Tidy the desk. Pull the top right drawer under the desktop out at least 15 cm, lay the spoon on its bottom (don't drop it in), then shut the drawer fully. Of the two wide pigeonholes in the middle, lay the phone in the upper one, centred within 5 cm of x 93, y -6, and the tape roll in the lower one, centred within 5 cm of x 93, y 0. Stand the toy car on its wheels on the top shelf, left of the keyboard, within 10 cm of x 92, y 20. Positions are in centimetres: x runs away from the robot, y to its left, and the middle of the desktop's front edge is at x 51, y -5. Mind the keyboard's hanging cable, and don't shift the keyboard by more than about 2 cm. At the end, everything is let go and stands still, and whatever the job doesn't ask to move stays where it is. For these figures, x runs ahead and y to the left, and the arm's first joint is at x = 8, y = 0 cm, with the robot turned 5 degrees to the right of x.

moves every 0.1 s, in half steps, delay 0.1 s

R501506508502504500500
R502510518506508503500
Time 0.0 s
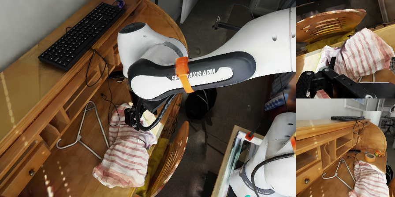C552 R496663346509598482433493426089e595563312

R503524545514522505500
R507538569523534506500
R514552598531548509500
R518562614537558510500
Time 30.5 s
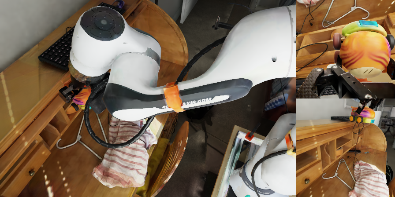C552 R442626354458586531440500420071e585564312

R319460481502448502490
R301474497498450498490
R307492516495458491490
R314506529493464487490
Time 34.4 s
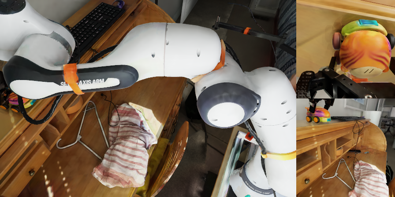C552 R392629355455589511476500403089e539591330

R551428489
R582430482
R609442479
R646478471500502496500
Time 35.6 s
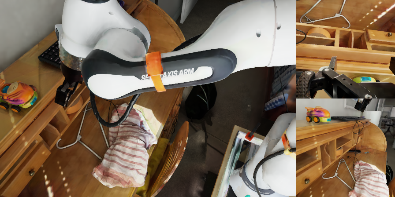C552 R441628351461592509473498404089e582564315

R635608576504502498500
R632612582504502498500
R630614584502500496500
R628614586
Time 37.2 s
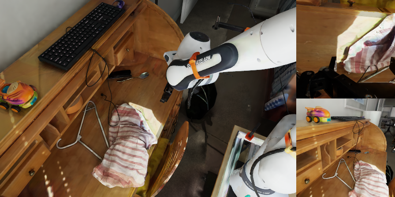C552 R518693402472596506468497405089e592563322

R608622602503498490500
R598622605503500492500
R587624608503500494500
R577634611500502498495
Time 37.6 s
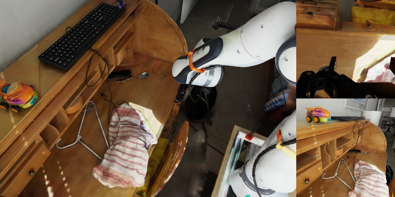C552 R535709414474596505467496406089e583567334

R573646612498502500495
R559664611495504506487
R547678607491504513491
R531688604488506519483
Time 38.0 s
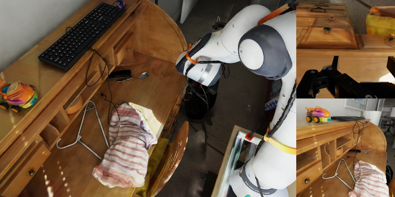C552 R547727427472596505464494407078e575577351

R522694603485508525491
R505684591488508523487
R492672578490508521495
R476646556494504516500
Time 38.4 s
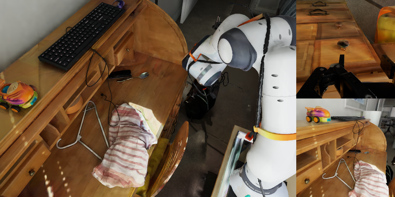C552 R554753440461592499461482410060e574597374

R462620538497502510500
R457596524499502506500e489590545
R456578516
R465562510
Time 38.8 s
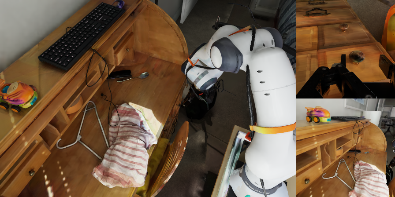C552 R550766444458591498460479411060e574609382

R473554507
R481544506
R485538505
R490530503
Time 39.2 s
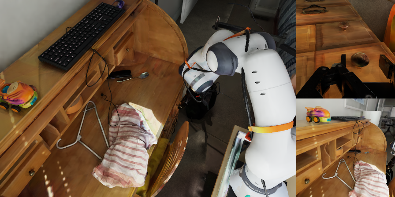C552 R547771445457590498461479411060e572615384

R492524501
R494522499
R494520499
R496518500
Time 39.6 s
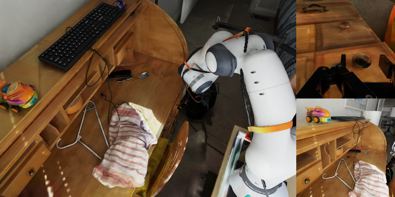C552 R546773445457590498461479411060e572616385

R498514500
R502508502
R504502502
R504496502
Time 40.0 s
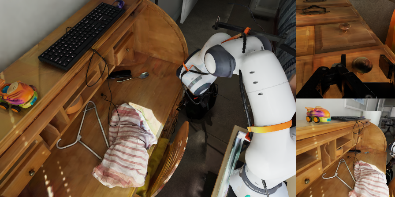C552 R546775445458591498460480410060e572618385

R502494502
R500494500
R500496498
R498496498
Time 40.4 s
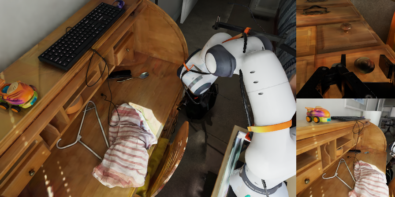C552 R546775445458591499460480411060e572618385

R498496496
R498496496
R500496498
R500496498
R500496498
R500496498498498500460
R500496498498498500460
R500496498498498500460
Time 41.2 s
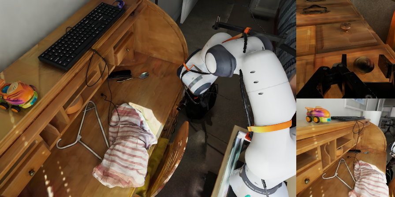C552 R546775445457590499460480411052e572618385

R500498496498498500460
R502498496498498500462
R502498498500500500465
R502498498500500500465
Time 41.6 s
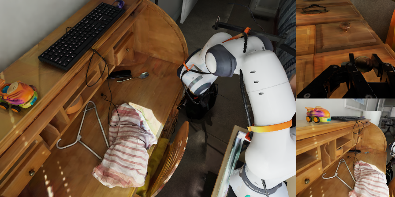C552 R546775445457590498460480411035e572618385

R502498498500500500465
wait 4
R513498493
R523498490
R551498477
R580498464
R610498451
R631498443
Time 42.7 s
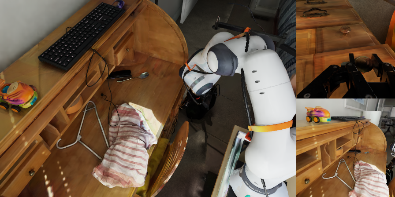C552 R552775442457590498460479411035e576616386

R641498438
R643498436
R641498438
R637498440
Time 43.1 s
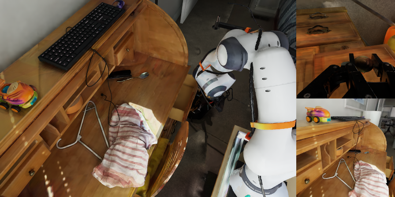C552 R568775435457590498461479410035e583613386

R624498445
R616498448
R589498461
R565498471
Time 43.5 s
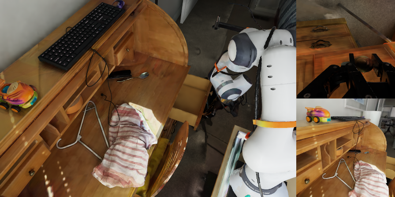C552 R586775427457590497461479410035e591610387

R536498484
R515498491
R504498496
R502498498
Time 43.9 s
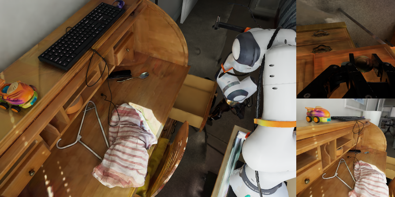C552 R592775425457590497461479410035e594610387

R502498498
R502498498
R502498498
R502498498
R502498498
R502498498
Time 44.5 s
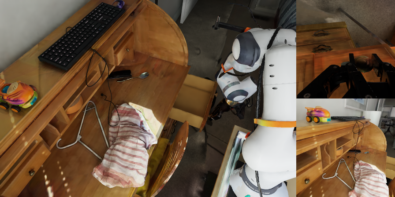C552 R592775425457590498461479410035e594610386

R502498498
R502498498
R502498498
R502498498498500498521
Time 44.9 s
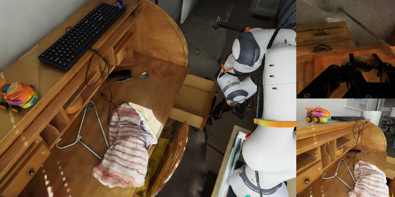C552 R592775425457590498460480410035e594610386

R502498498498500498521
R502498498498500498521
R500500502500500498515
R495504508500498500506
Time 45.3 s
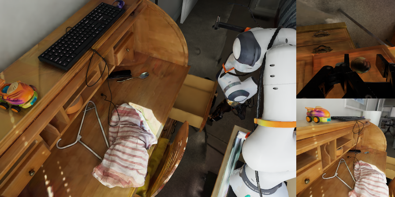C552 R594774423457590498460479411056e594609386

R493508509
R495510508
R495510508
R499510508
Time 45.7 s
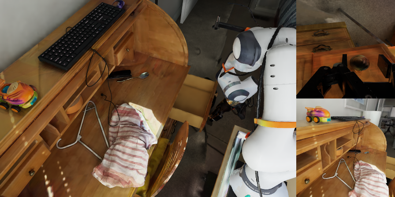C552 R593773424457590498460480410056e594608386

R501510506
R502512504
R502512502
R506498501
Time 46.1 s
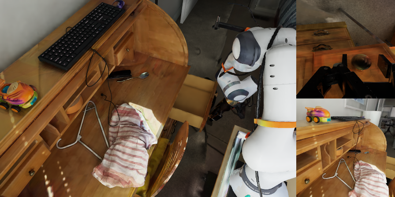C552 R593774424457590498461480410056e594609386

R512482501
R526446503
R540412504
R538370506502502500500
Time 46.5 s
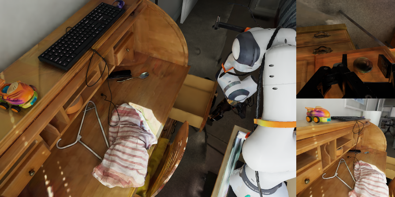C552 R595773425459591497461480410056e594608385

R530340503502500498500
R484338502503496492500
R441348502501492486500
R383372502502486478500
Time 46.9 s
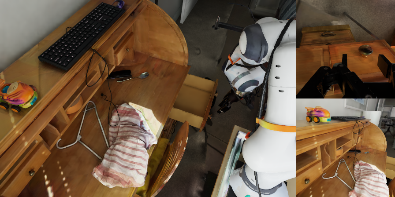C552 R600754431463593498462483409056e592596377

R349394504503482468500
R332410509506482462500
R332418515508480461500
R339424522510480465500
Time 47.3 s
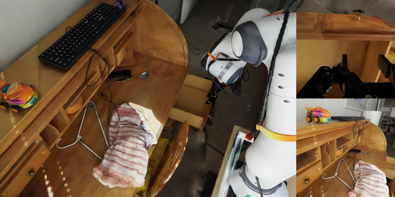C552 R579742435477597496469489406056e580587367

R350430531511480471500
R357438545512480479500
R359446560512480485500
R358458570511476491493
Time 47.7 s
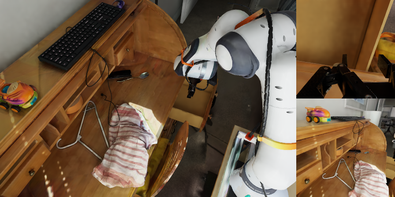C552 R552732440492600500480498402056e566585358

R357470576510474497493
R354484585510472503490e461550530
R352496591509470509500e467562545
R347502597509468513492
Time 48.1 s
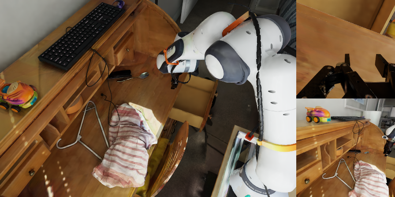C552 R529726450492599507494506400047e559589358

R345506603508466517500
R344506607508464519492
R342506608510462521500
R355506600508464521493
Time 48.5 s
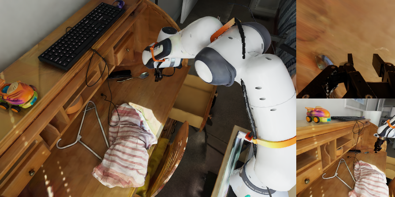C552 R505725463484598511510513401038e555598364

R368508591508468521500
R400506570504476517500
R424506554503482514500
R454502535499486510500
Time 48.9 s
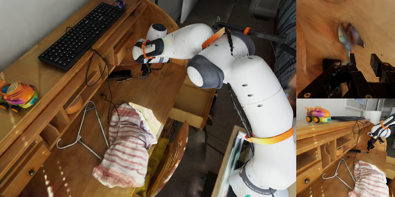C552 R488726474475596513522519404032e552610371

R472498521499490508500
R485496512497494506500
R489494507497494506500
R492494503497496506500
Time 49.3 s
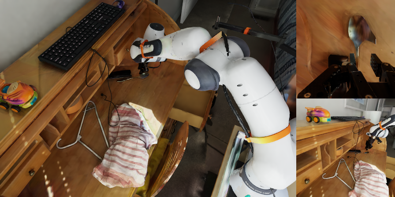C552 R484727477474596513524520405032e551615373

R492494501497496506500
R494494499497496506500
R496496500
hold
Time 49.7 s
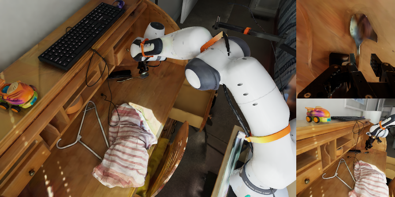C552 R484726478472595512526520405032e552616374

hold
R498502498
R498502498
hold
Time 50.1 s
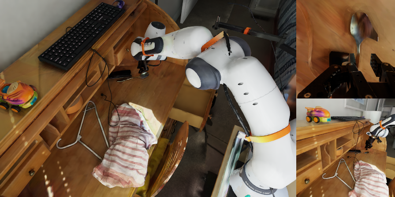C552 R483726478470595511526519405032e552616374

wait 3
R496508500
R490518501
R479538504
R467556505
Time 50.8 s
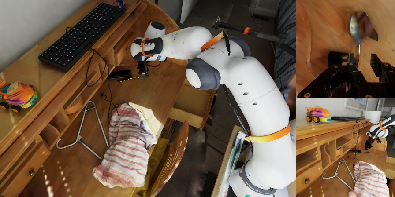C552 R483727477470595511526519405032e552617374

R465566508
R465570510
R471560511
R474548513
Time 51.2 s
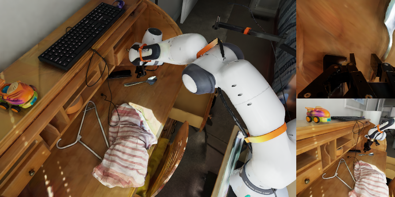C552 R479736477471595510528518406033e551624376

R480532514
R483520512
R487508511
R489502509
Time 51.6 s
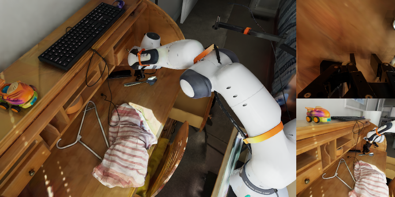C552 R478742478470595510528518406033e550630377

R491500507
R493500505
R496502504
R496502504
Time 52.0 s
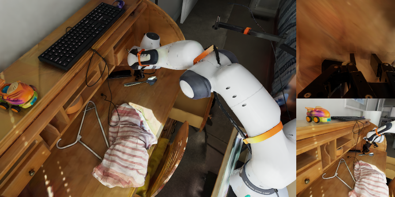C552 R477742478470595510528519406033e550631377

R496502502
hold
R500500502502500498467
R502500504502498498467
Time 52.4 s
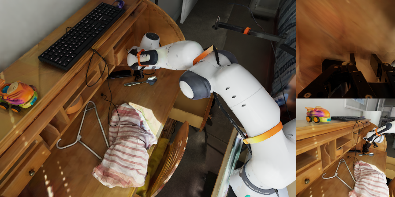C552 R476742478470595511526519405031e549632377

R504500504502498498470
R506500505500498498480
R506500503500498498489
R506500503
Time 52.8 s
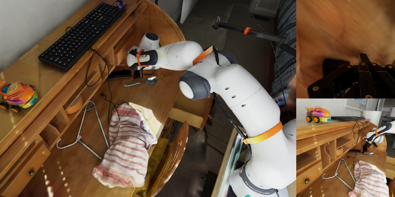C552 R476742478470595511526519405001e549632377

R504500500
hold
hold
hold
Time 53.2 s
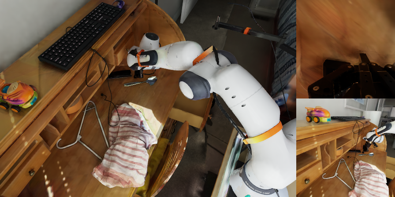C552 R476742479471595511527520406000e549632377

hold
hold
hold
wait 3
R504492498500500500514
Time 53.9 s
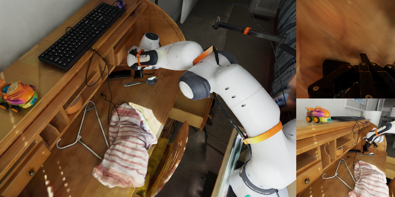C552 R476742479471595511527519406000e549632377

R506484497
R517464488500500498511
R526444479
R543442454503500490512
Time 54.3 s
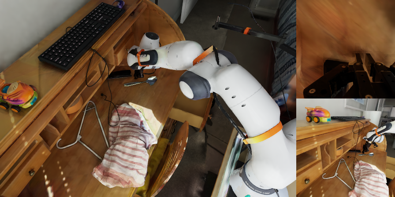C552 R477741479471595511527519406014e549631376

R559448432504498484512
R563470420504498482518
R561492418504500484508
R549514433503500488507
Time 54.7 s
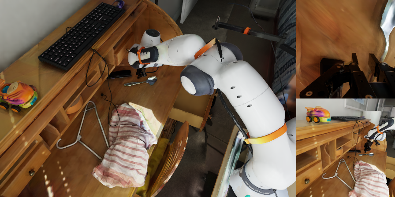C552 R482736475476596512529519406030e549622374

R539528450503502492500
R530528465505502494500
R523524476
R514514483
